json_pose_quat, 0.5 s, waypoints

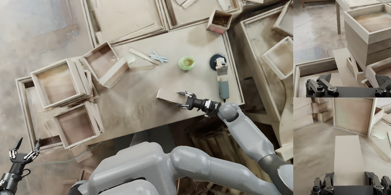R 241 -324 188, 46 61 -64, 80 -59 1, 56. L 291 455 320, 76 -31 -57, -38 -93 0, 89. Camera 268 -152 1215, 3 -1 -100, -33 -94 0
{"right": {"position": [0.241, -0.324, 0.188], "rotation": [0.188, -0.808, -0.410, -0.380], "gripper": 0.056}, "left": {"position": [0.291, 0.455, 0.320], "rotation": [0.087, 0.871, -0.170, 0.453], "gripper": 0.089}}

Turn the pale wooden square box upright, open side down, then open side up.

{"right": {"position": [0.225, -0.316, 0.213], "rotation": [0.036, -0.751, -0.482, -0.450], "gripper": 0.036}}
